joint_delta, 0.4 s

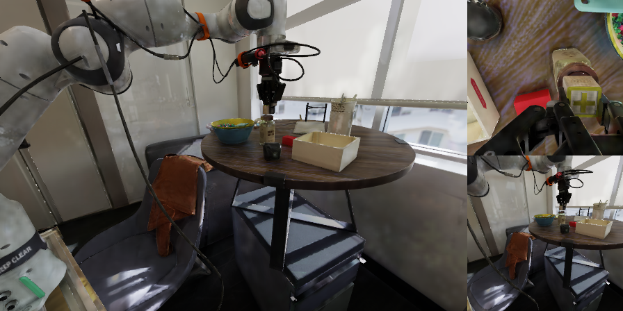R joints -20 45 -14 -39 10 83 2, 668 -324 128, -1 1 -100, 51 86 0, 29. Camera 71 -605 218, 74 56 -37, 58 -81 -5

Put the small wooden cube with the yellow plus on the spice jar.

R516460496416493548494471
